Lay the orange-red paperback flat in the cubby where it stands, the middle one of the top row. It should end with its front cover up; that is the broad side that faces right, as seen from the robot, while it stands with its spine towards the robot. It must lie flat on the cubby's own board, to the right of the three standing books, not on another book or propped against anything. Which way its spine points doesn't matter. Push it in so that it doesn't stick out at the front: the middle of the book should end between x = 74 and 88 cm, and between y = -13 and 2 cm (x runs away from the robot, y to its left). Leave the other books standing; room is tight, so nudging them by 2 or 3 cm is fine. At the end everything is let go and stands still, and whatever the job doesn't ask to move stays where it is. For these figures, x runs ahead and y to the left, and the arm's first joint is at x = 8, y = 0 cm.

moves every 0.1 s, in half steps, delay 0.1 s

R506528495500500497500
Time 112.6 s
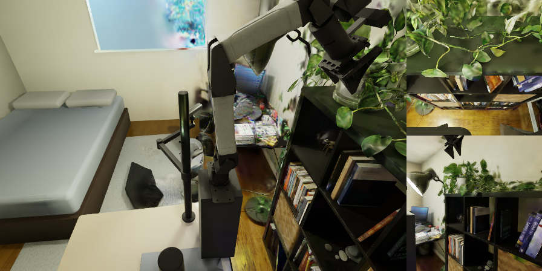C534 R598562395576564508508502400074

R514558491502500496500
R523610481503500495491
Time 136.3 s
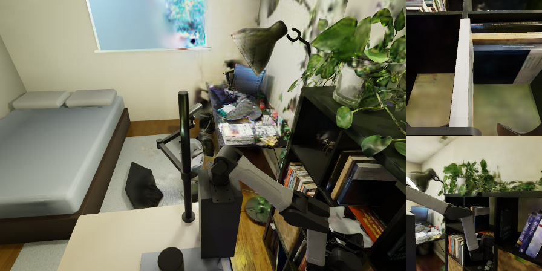C534 R650703370555502583505400500066

R480510475501510504500
R466510443501520504500
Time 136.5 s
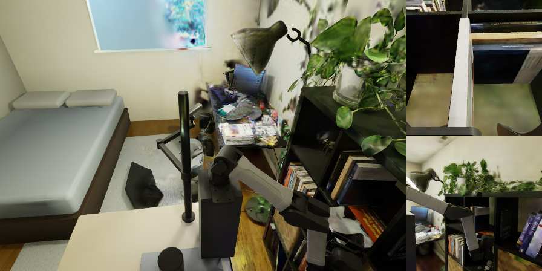C534 R650703370555502583505400500066

R448518440516530526500
R447508435529536541500
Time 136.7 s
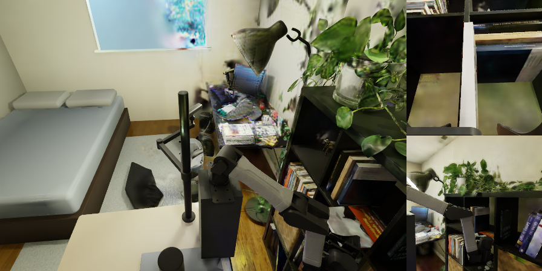C534 R643709366560504580512401496066

R457488448536538550500
R472468453539538551500
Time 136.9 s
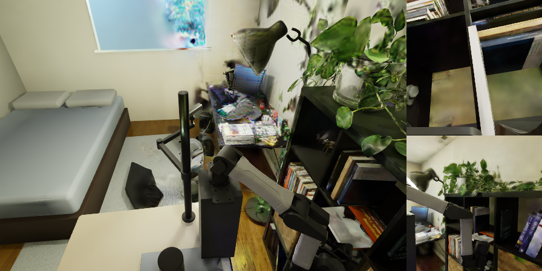C534 R636713364566506575527405484066

R477460457542542554500
R476464458546546556500
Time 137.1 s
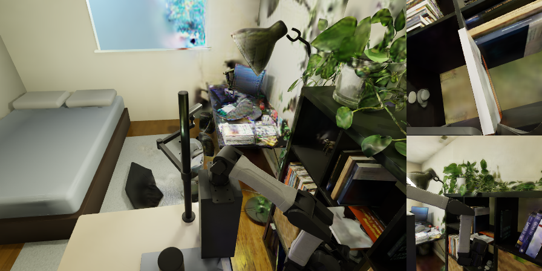C534 R633711362572509569539412471066

R472468469550548557500
R472470479550550557500
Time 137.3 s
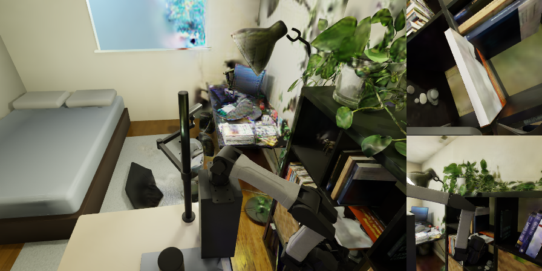C534 R630711361576512564546421460066

R475470492551552556500
R480470501552554553500
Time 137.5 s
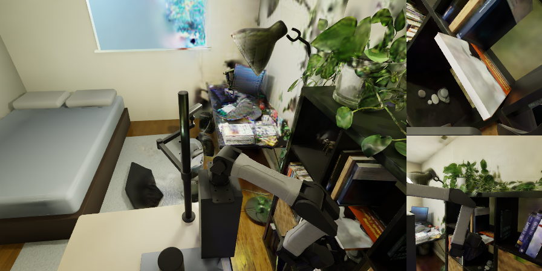C534 R624711360582518554553440440066

R487470513549554550500
R489474527551554549500
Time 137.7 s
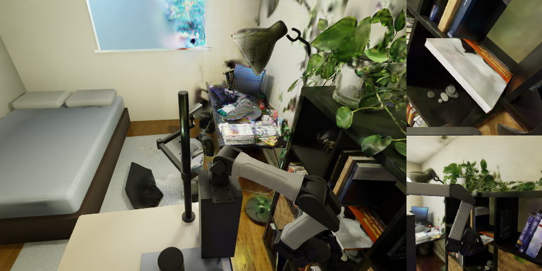C534 R622710362585524546552456427066

R491478536548554546500
R494480536546556543500
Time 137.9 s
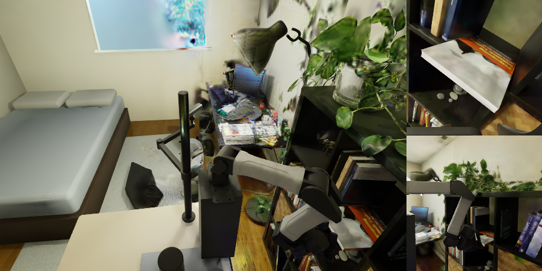C534 R619710367586531540548472417066

R496484539540556539500
R499486540536556535500
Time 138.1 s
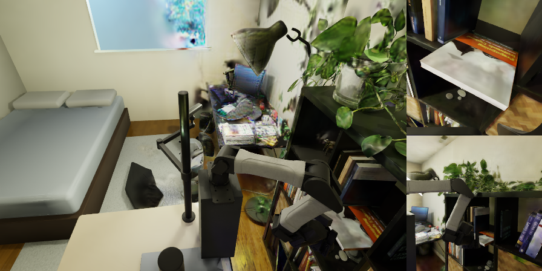C534 R618710371587537533541486410066

R508494538526554535500
R512502534519554536500
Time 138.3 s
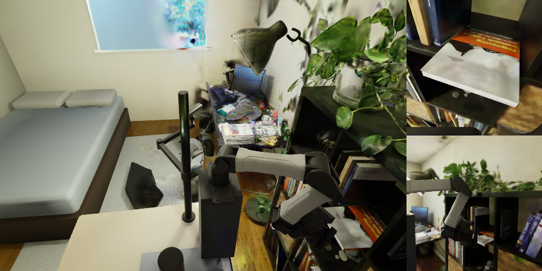C534 R617710376587542527531496405066

R517514527508548538500
R512530521503544541500
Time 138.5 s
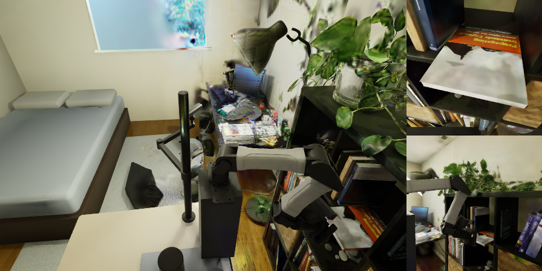C534 R620710380586546520522501402066

R502530506500532534500
R494522492500524526500
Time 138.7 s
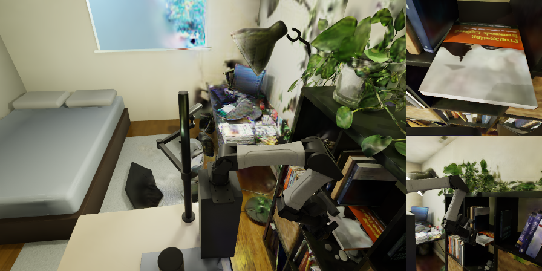C534 R621712382585551515516502401066

R487510485500516518500
R491502486500510513500
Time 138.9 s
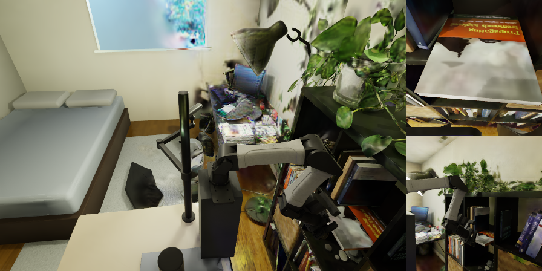C534 R620714383582556510511503401066

R495496491499506508500
R499494493498504507500
